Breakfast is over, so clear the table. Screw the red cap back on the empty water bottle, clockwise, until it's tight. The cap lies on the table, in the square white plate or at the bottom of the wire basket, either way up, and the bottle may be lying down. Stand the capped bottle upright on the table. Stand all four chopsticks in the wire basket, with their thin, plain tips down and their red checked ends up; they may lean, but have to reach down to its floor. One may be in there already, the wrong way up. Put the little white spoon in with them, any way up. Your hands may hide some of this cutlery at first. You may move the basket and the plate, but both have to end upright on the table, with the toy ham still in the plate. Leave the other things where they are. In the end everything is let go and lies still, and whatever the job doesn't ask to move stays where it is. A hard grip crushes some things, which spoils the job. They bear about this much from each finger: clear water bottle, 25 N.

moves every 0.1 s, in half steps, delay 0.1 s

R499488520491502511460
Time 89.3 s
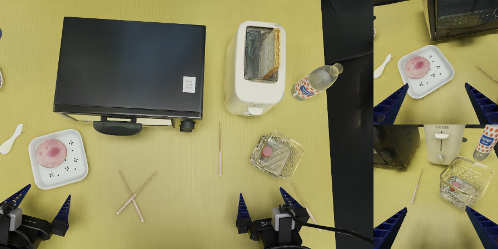C581 R556689237488559580599501515104e573624121 L422690237521559578597499475104e398607130

R497474540482502525460
R502460560482504523460
R508462563479506519465
R510466563477510514477
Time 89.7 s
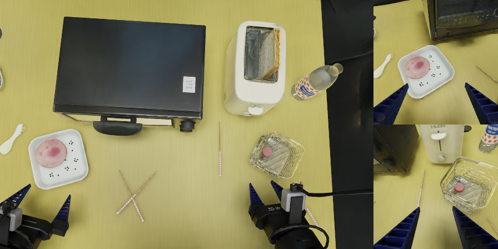C581 R555686244480568571598519510051e582632133 L422690237521559578597499475104e398607130

R518472563475512508491
R514482557474516504500
R516486553474520500500
R511492543476520496500
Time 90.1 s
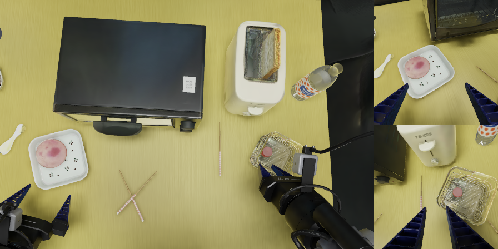C581 R558682254483580558597525494036e588644158 L422690237521559578597499475104e398607130

R508494537478522493500
R500500528479524491500
R496502526479524489500e505488605
R493506520479524489500e525468602
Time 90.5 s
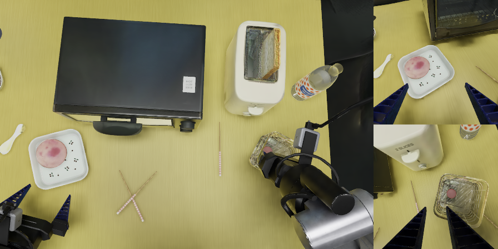C581 R560681261496589545594518472036e587646182 L422690237521559578597499475104e398607130

R497506518483520487500
R497506510489510491500
R502506506493506491500e525466544
R500510504494510494500e519470539
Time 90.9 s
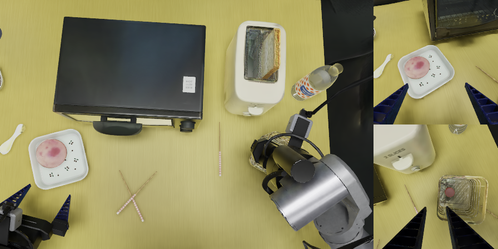C581 R559683263508594535591508459036e592639198 L422690237521559578597499475104e398607130

R497508508494508494500
R498510506494508494500
R496510506494510494500e503472540
R498506502494506496500e514470533
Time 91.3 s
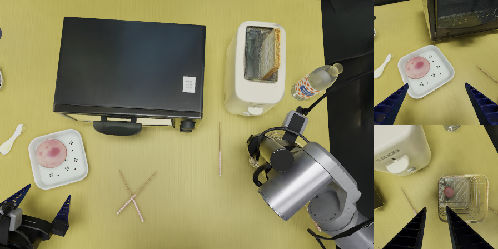C581 R558685264514594530588502452036e594635205 L422690237521559578597499475104e398607130

R502500504
hold
hold
hold
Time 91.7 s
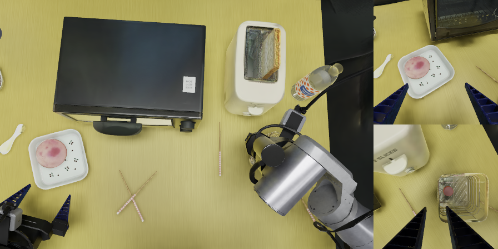C581 R558685265516595528587500451036e595631208 L422690237521559578597499475104e398607130

R510514505500496498500
R520526507502492498500
R518520501e528476498
R510520501e524474508
R505520508
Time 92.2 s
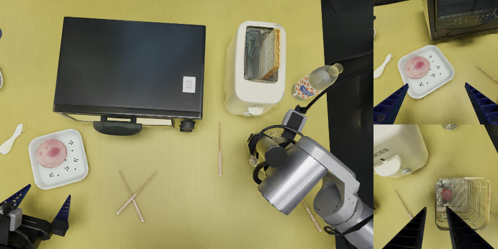C581 R560689266515594529589500453036e599629207 L422690237521559578597499475104e398607130

R506524504
R504514504
R502512500e509484509
R500512502e511480511
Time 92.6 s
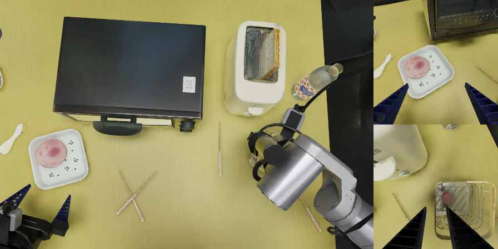C581 R561692267515594529589500454036e600628208 L422690237521559578597499475104e398607130

R506512504
R502512504
R504512504
R502512504
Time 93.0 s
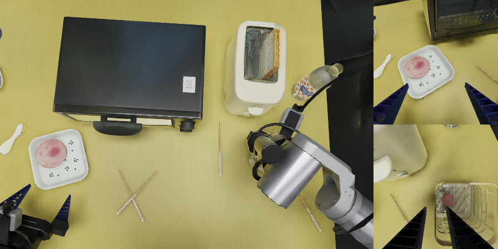C581 R562695268515594529589500454036e601626209 L422690237521559578597499475104e398607130

R500508502e505488508
R500504498e505486508
hold
hold
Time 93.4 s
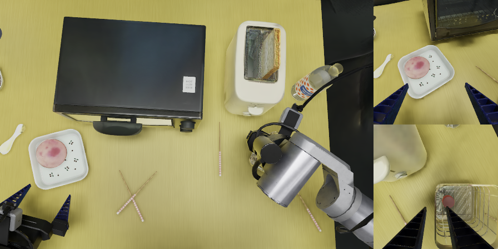C581 R562696268516594529589500454036e601625210 L422690237521559578597499475104e398607130

hold
hold
R498500500500500500464
R500500500500500500464
R500500500500500500478
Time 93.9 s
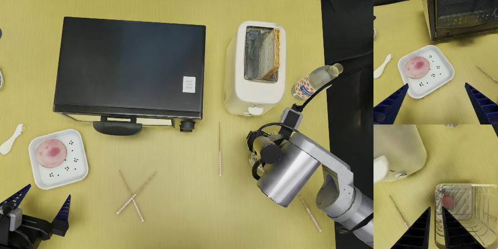C581 R562696268516594529589500454012e601625210 L422690237521559578597499475104e398607130

hold
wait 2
R486480493
R473460484498504500498
R453464479500506498498
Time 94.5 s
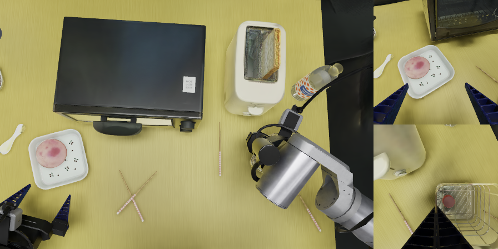C581 R560694266516595528588499453003e600625211 L422690237521559578597499475104e398607130

R443480476502510498498
R436492468500510498498e463500538
R440494470500512498498e461494541
R442494470500514496498
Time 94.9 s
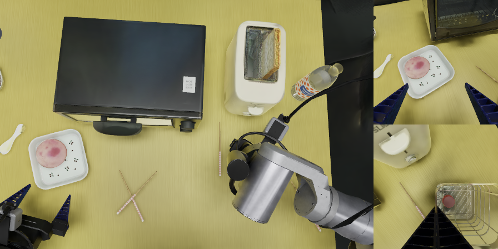C581 R549690260520594527583498445003e594626217 L422690237521559578597499475104e398607130

R440496468500516498498
R438498468502518498498e454474551
R444498470502520496498e452462559
R444498472502520498498
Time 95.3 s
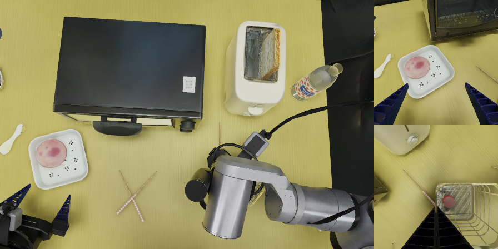C581 R537690253525594523574497433003e583624225 L422690237521559578597499475104e398607130

R444500470502522500498
R444502468500524500498e437478536
R444502470500526500498e436478532
R444502472502528500498
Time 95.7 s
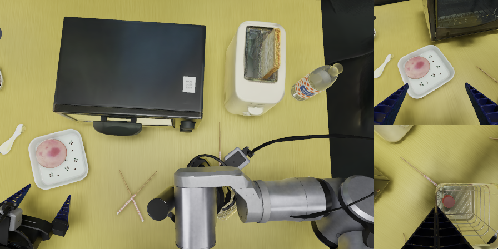C581 R524690246528594519561498421003e571620232 L422690237521559578597499475104e398607130

R446504468502526500498
R467502480500516500498e463484514
R475502486500512500498e471482514
R471502486502516500498
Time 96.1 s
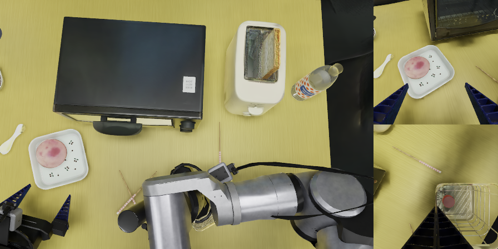C581 R515691240530594514547498412003e561619235 L422690237521559578597499475104e398607130

R467504480502516502498
R479504487500512500498
R487510491500508500498e483474513
R488512493e487466517
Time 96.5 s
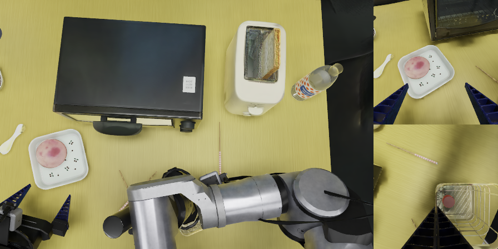C581 R510692237531594512538499408003e555619235 L422690237521559578597499475104e398607130

R496510502502502500498
R494510498
R494510496500504500498e487478509
R494510496e483470513
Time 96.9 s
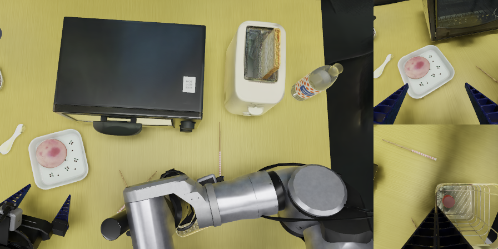C581 R508694236531595511536499407003e553615237 L422690237521559578597499475104e398607130

R496508502502502498498
R494508498500504500498
R496506498e492484505
Re494484506
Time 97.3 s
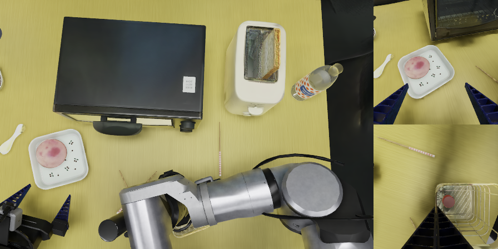C581 R507696235531595510534499406003e551612238 L422690237521559578597499475104e398607130

R502498504
hold
hold
R496488502502500500540 L506500498496500498460
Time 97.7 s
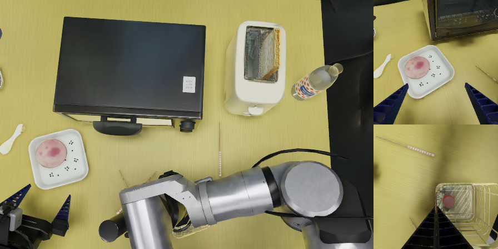C581 R507696235531595510533499406003e550610239 L422690237521559578597499475104e398607130

R494478500500500500540 L512500499494500496460
R488472497500500500540 L516498499494500496460
R488472497500500500540e481456513 L516498499494500496468
R486472495500498502540e481448515 L518498499492498495481
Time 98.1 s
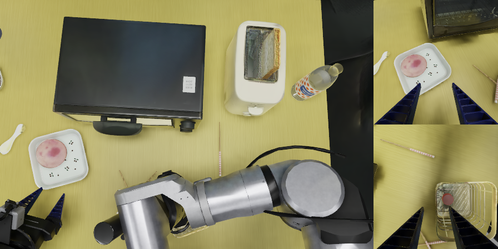C581 R506692234531594510533499405053e549608240 L424690236522562576597496475052e397607131

R492470501502498500525 L518498499492498495493
R494482498500500500509 L512496503
R502484504502498500500 L510498503496500498500
R511482509502494500500e505462508 L512498501494500496500
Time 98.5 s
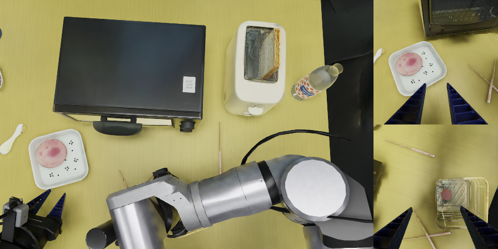C581 R504687234531594511533500406085e547600242 L427690236523565573597492476039e397608131

R515478513504494502500e511454511 L516496501496500496500
R517478515504494500500 L514498499494500498500
R517480511502494500500 L516498499494500496500
R517480511504494500500 L516496501494500496500
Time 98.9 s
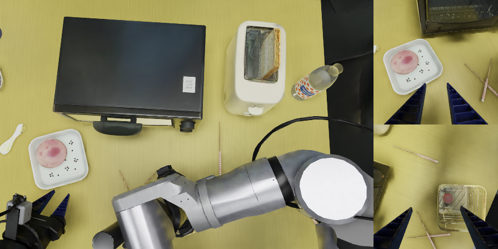C581 R508683237530594514537502407085e550594243 L430690235525567570597489477039e397608132

R515478511504494500500 L514498501494498496500
R507486509e506470502 L510498503
R509488509502496502500e508468503 L514498501496500498500
R517486513504494500500 L520498497492500495500
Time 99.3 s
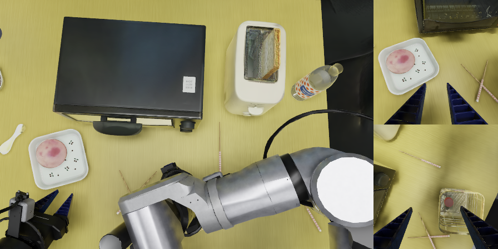C581 R510679239529594516540504408085e553590244 L432690235525569568597486478039e396610133

R521486513504494500500 L524496500490498495500
R521486513504492500500 L522498499490498495500
R519488511504494500500 L522496503494500496500
R517488511504494500500 L520496501492500495500
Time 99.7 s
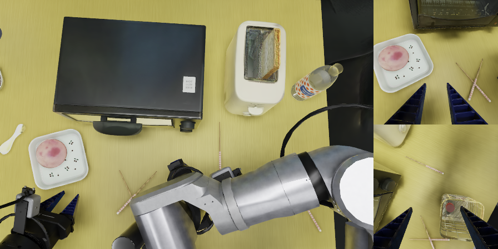C581 R514676242528594520544506410085e557586244 L436690235527573563596482480039e396612135

R519488513504494500500 L522496499490498495500
R521488513504494500500 L522496501490498495500
R521488513504492500500 L524496502492498495500
R517488511504494500500 L520496501494500496500
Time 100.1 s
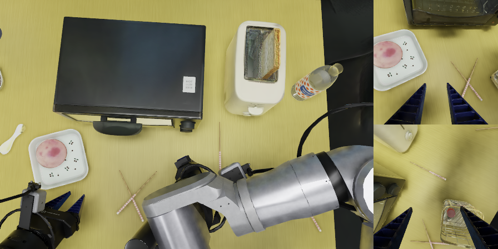C581 R519674244528593524547509412085e562583244 L440690234528576558596477483039e396615138

R519490511504494500500e518478497 L520496501492498495500
R521490513504492500500 L520496501490498497500
R523488516504492498500 L526494504492498497500
R521488513504494500500 L524494502492498495500
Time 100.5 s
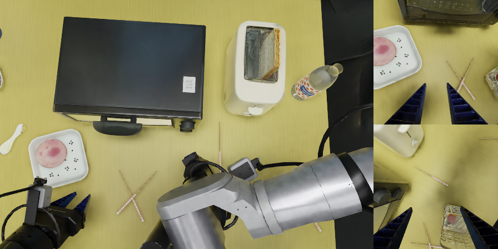C581 R523671247526592528551511415085e566579244 L443690234529579554596474486039e395618141

R519490511504494500500 L522496501492498495500
R519492511504494500500 L520496501492498497500
R521492511506494498500 L522494501492498497500
R523490514506492498500 L522494501492498497500
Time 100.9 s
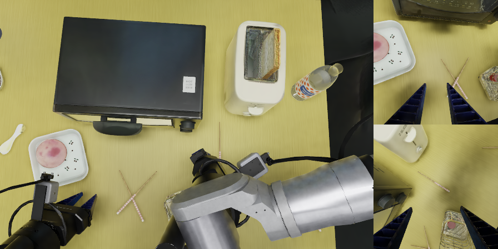C581 R527669250525591532555514418085e571577242 L447689234530582549595472490039e396622145

R523490514506492498500 L524494502490498495500
R519492511504494500500 L522496501492498495500
R519494509504494500500 L520496503494498498500
R521494513506494498500 L522496501492498499500
